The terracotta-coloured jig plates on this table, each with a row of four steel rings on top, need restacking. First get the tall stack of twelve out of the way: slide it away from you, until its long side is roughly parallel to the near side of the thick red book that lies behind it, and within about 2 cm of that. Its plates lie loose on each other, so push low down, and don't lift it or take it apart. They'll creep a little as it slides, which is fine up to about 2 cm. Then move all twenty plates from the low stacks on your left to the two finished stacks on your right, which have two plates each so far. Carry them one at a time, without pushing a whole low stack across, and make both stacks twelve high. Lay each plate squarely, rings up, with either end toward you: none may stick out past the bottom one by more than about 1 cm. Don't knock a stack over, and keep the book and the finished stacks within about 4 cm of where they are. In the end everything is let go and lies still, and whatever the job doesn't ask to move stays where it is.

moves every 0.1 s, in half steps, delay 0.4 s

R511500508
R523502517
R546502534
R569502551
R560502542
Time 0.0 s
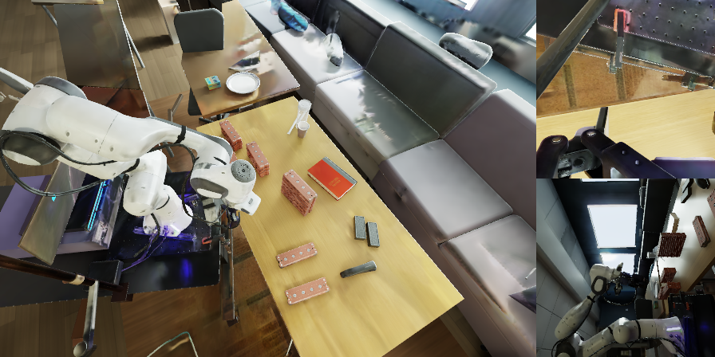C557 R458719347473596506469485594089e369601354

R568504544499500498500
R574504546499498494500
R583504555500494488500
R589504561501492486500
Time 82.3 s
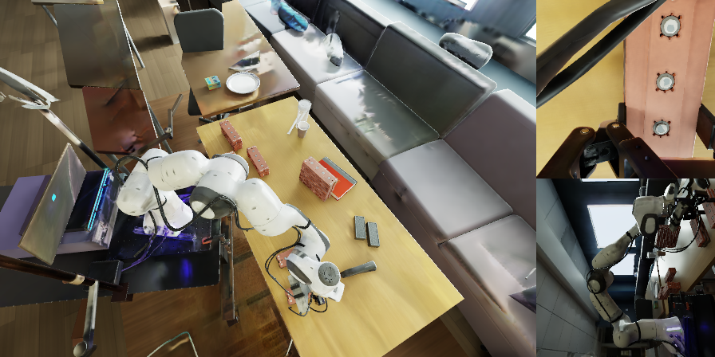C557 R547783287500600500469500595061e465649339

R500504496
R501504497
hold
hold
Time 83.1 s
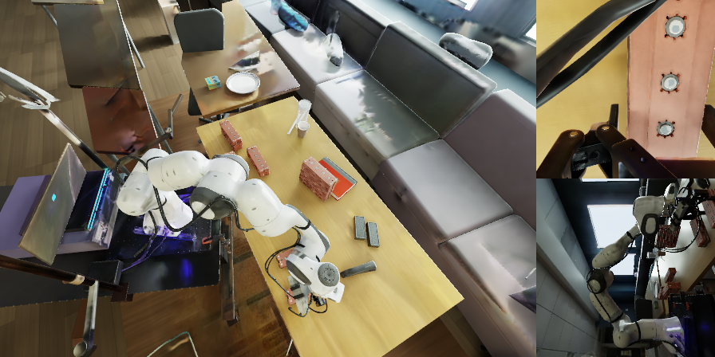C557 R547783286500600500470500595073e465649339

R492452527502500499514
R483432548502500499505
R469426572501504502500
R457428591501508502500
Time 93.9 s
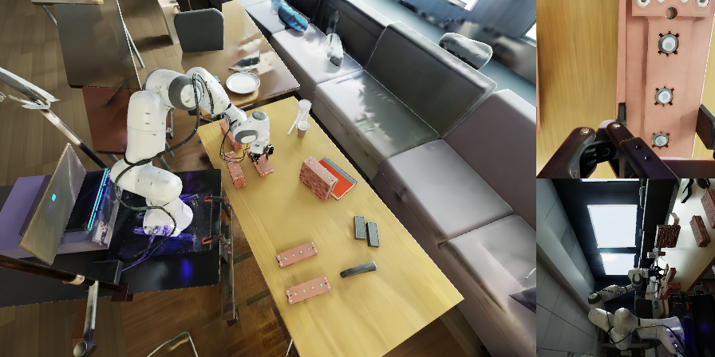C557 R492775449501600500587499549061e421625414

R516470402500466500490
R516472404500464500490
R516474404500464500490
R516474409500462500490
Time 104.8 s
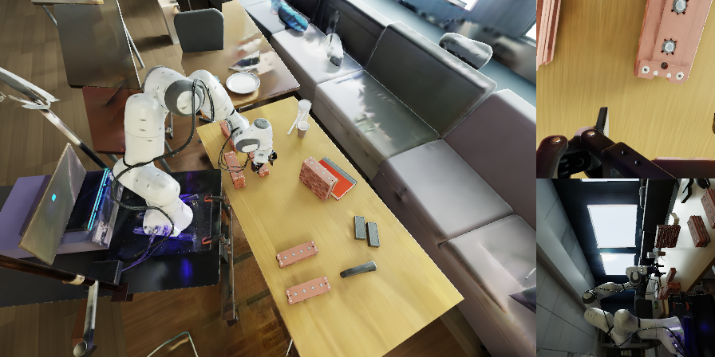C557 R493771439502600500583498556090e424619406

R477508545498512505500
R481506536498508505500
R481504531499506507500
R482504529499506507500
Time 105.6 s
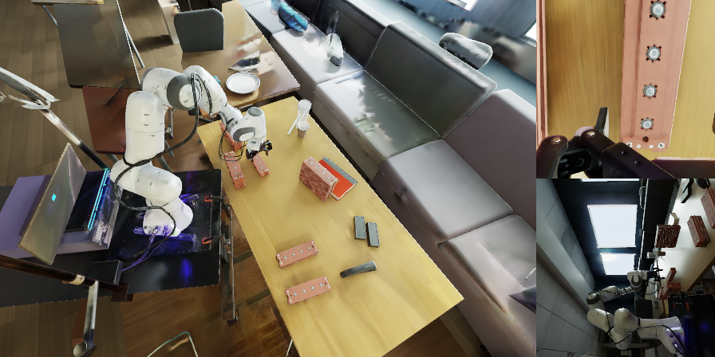C557 R487774457503600500588498547090e420624414

R480506518499504507500
R481504515499504507500
R483502511499504507500
R485500506499504507500
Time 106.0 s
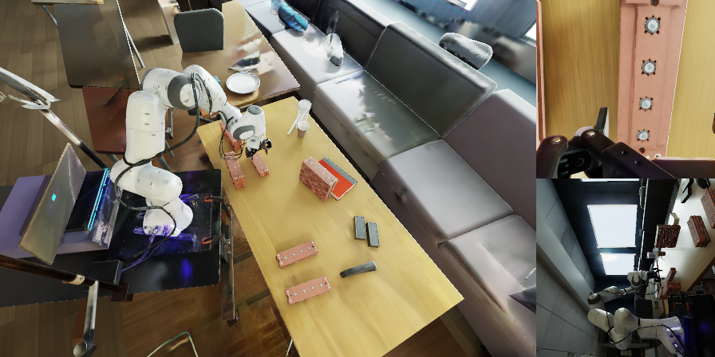C557 R486775460503600500588497547090e419625416

R484500504499504507500
R485498502499504507500
R485498502499504507500
R485498502499504507500
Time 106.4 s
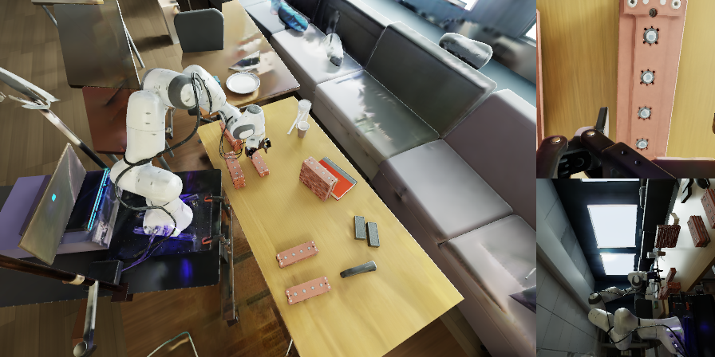C557 R486775462503600500588497547090e419626417

R488498502
R493498499
R499498498
R501498497
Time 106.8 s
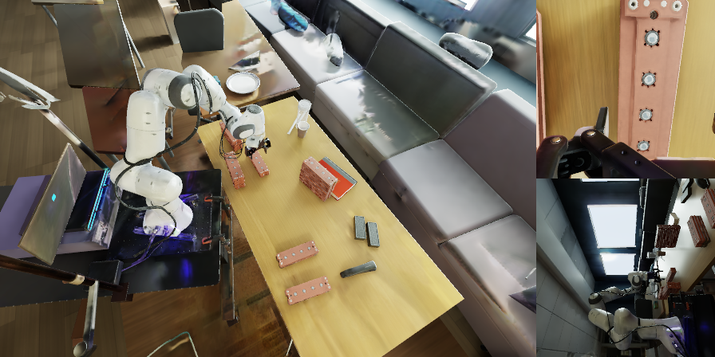C557 R485776462501600500589499546090e419626417

R503498496
hold
hold
hold
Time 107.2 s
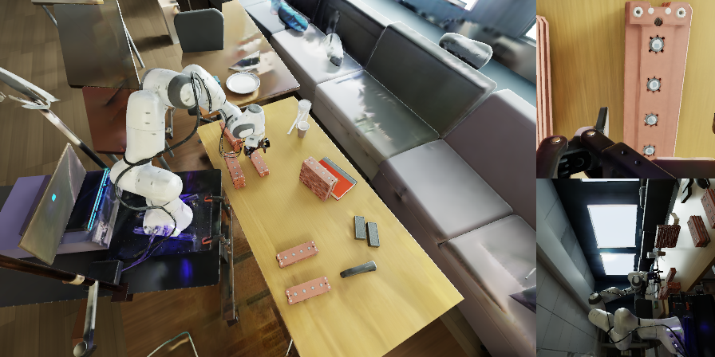C557 R484775463500600500589500545090e418626417

hold
R501518497
R501538493500500500500
R501558493
R503572496
R508564502
R513552507
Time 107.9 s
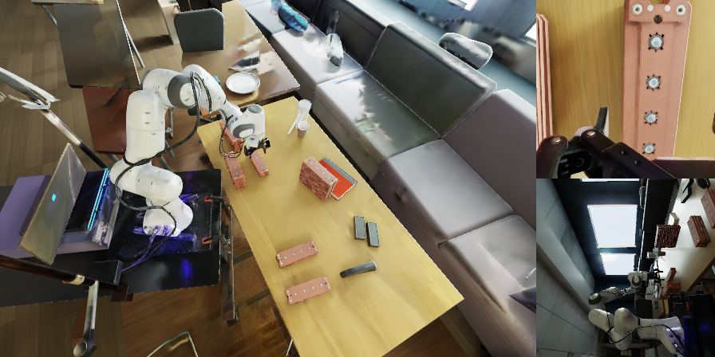C557 R484776462499600499589501545090e418626418

R514532508
R513516511505500497500
R512506509505500497500
R510504510505500497500
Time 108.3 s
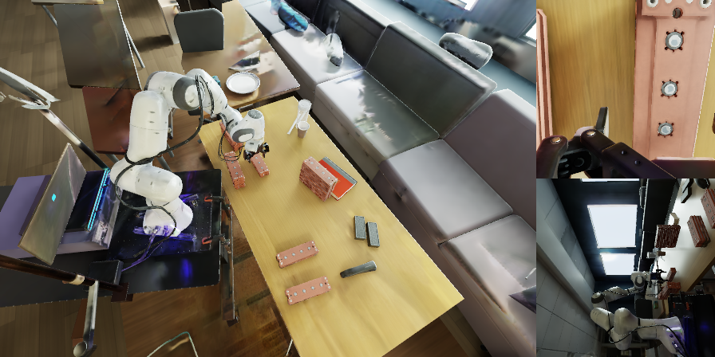C557 R482785460498600497590503544090e420631421

R509504509505500497500
R508504507
R506504503503500498460
R503504501502500499460
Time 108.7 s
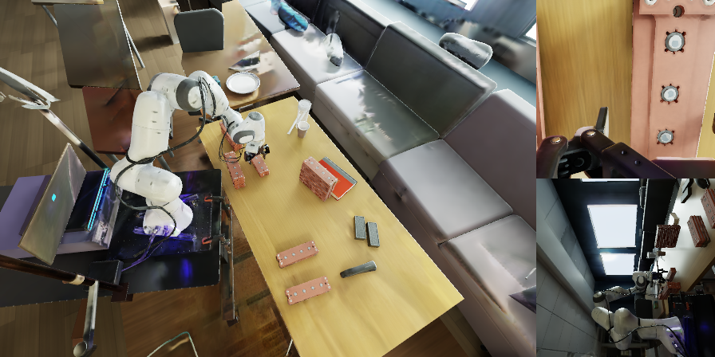C557 R483786460498600498590502544090e421633422

R503502501502500499460
R500502500501500497460
R498502501499500498460
R500500500499500498460
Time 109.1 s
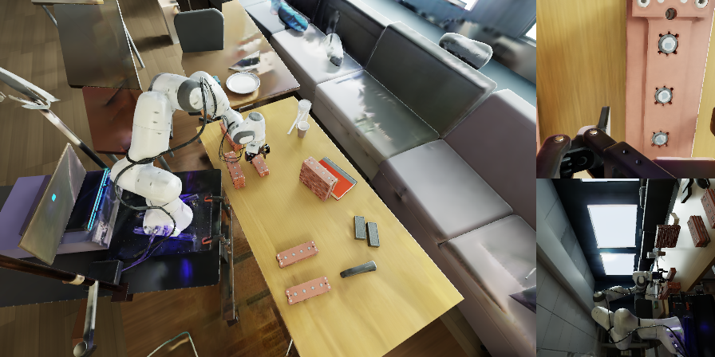C557 R484787461499600499590501544077e422633421

R500500500499500498460
R500500500499500498460
hold
hold
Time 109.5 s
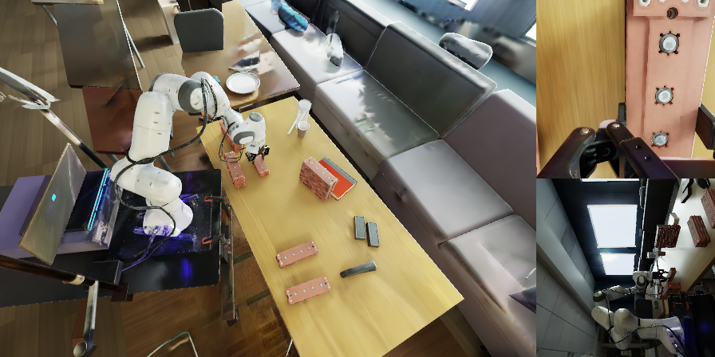C557 R484787461500600500590500544061e422633421

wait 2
R500484500
R499468498
R507452476
R514438451
R520434425499500503490
R519434407499496503490
R516440397500490504490
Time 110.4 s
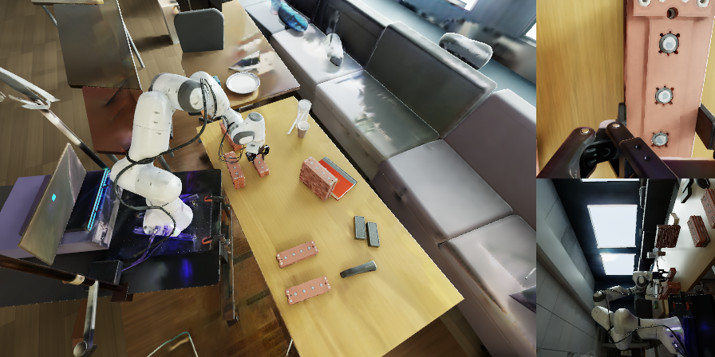C557 R485786462501600500590499545061e422632421

R514446394500486504490
R515450395500484504490
R516454397500480504490
R517456399502478503490
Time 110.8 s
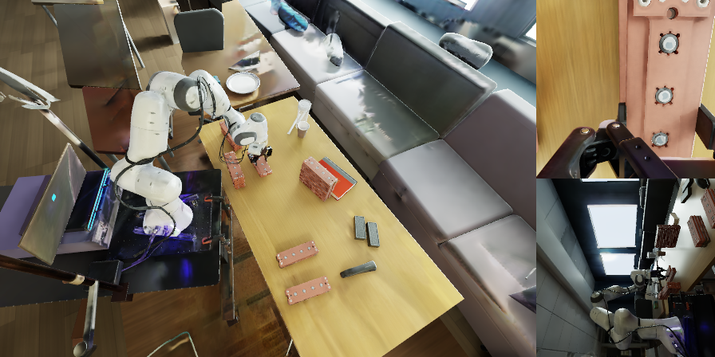C557 R490781452502600499589499545061e423628417

R516458402502478503490
R516460402502476503490
R515462403502476503490
R516462404502474503490
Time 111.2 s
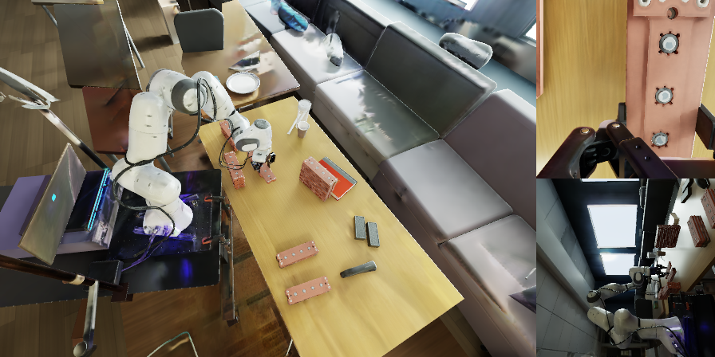C557 R495778437501600499585499552061e426624411

R516464404502474503490
R516464406502472503490
R516466409504472503490
R516466409503470501490
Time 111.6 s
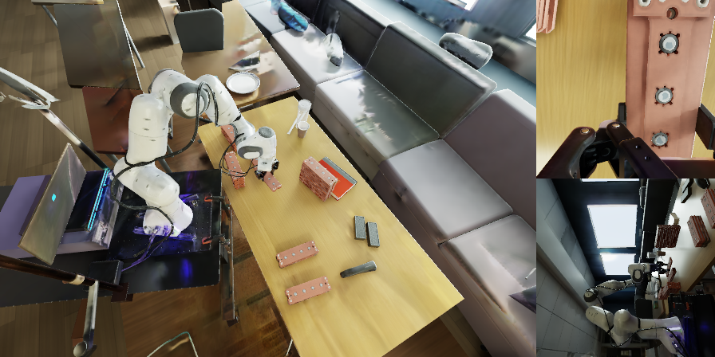C557 R499776423501600499579500561061e430621404

R516468409503470501490
R514468410504470503490
R515470412504468503490
R517470411504468503490
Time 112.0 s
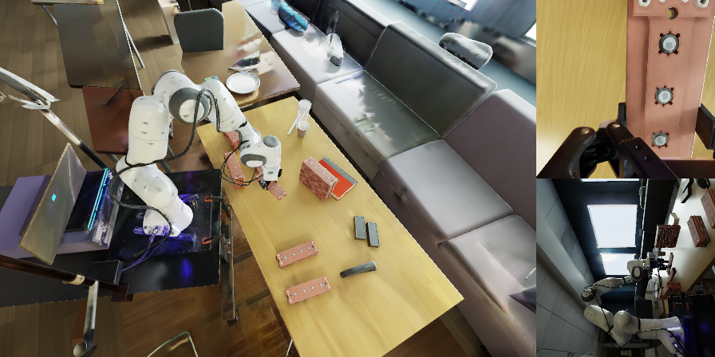C557 R504774410501600498572500569061e433619398

R518470412504468503490
R518472412504468503490
R518472412502468503490
R520472413501466502490
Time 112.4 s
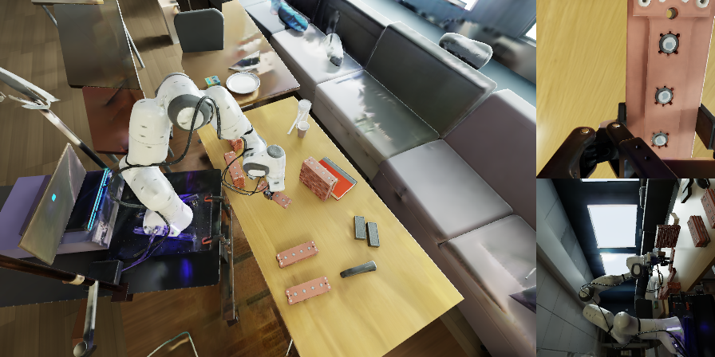C557 R509773394501600499560501580061e437617390

R521474415502466503490
R524474416504466503490
R526474415504468503490
R528476414504468503490
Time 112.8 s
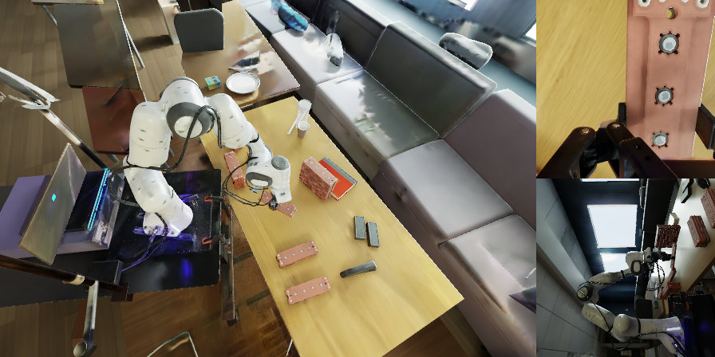C557 R512772381501600498549501587061e440617384

R528478414503468505490
R526480415503468505490
R528482414503468505490
R529486413501468506490
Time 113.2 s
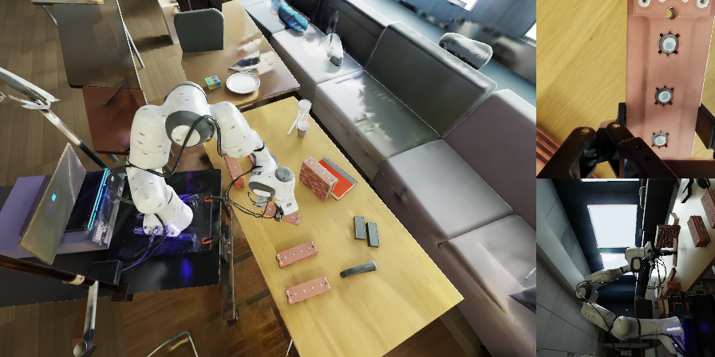C557 R516771368502600498534501594061e443617377

R528490411501468506490
R530494410501468506490
R530496410501468506490
R530496410501470506490
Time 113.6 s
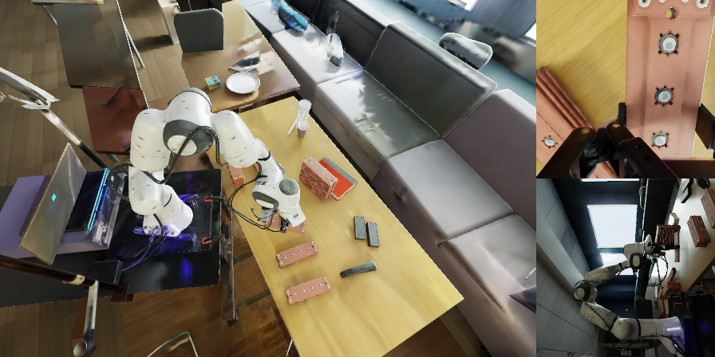C557 R521769352503600499518500598061e445617369

R532496409501470506490
R532496409501472506490
R532496409501472506490
R533496406501474506490
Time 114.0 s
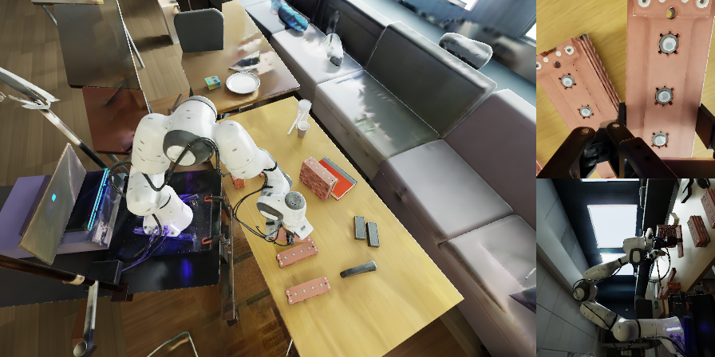C557 R526769339503600499504501600061e448619363

R533498406501474506490
R533498406501474506490
R533500406501476506490e519532439
R532502405501478506490
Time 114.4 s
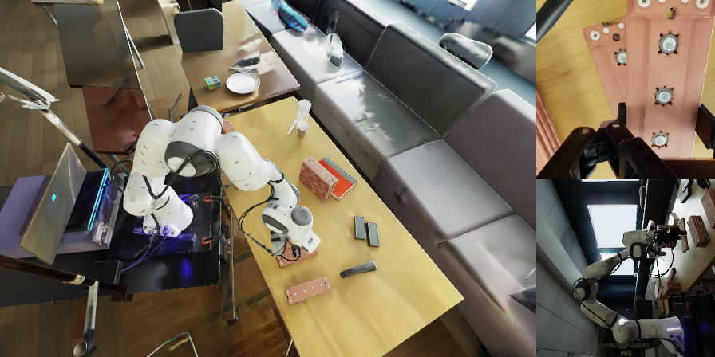C557 R531769325503600499491501600061e451623356

R532502405501480506490
R532504402501480506490
R533506406501482506490
R524504432501486506490
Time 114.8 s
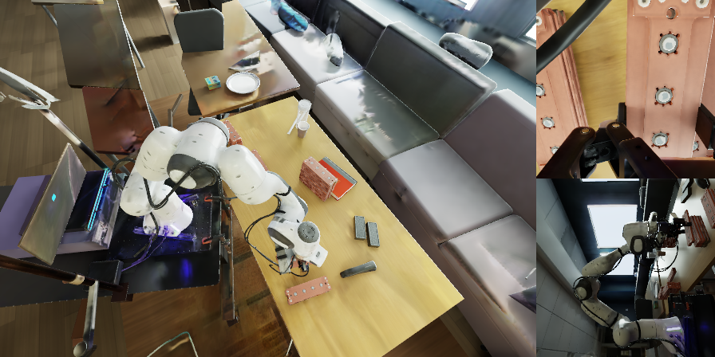C557 R535770312503600499480501598061e454627349

R522506440501490506490
R518506446501494506490
R517504449501496506490
R514500456501496506490
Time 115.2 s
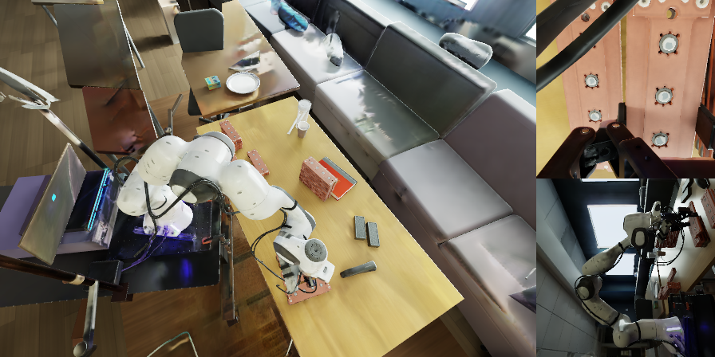C557 R539771300503600499473501596061e456632343

R510500460501496506490
R507500467501496506490
R504500470501496506490
R502500471501498506490
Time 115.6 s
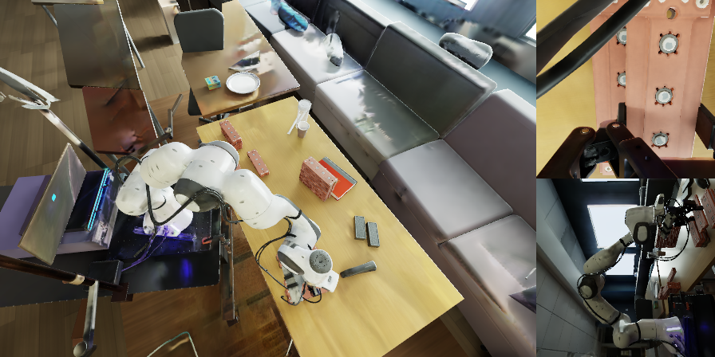C557 R542774293503600500471501596061e458636339

R502498474501498506490
R501500477501498506490
R500502479501498506490
R499502482501496506490
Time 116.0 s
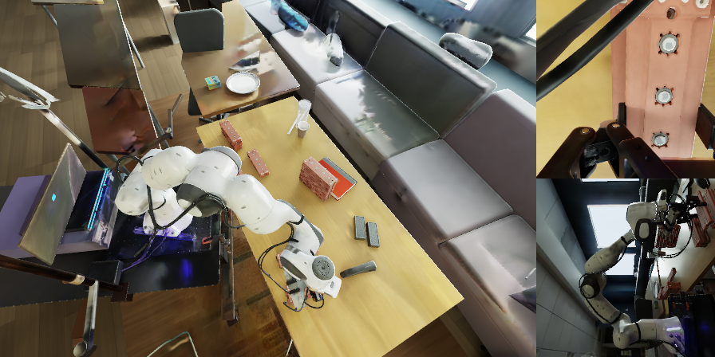C557 R544776289503600500471501596061e460640337

R497498486501496506490
R495494487501498506490
R494490490501498506490
R494488490501498506490
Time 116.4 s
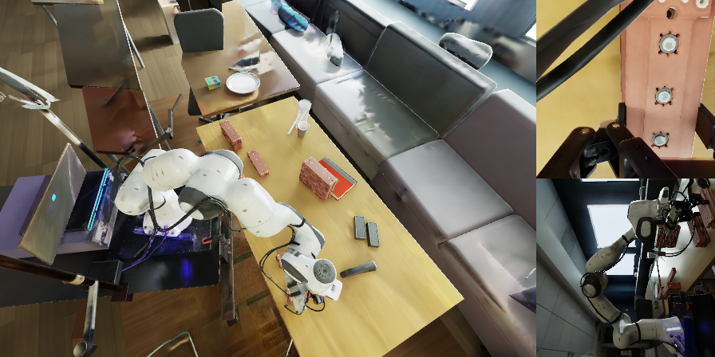C557 R545777287503600499471501596061e461642336

R494486490
R494488490
R494488490
R496492493
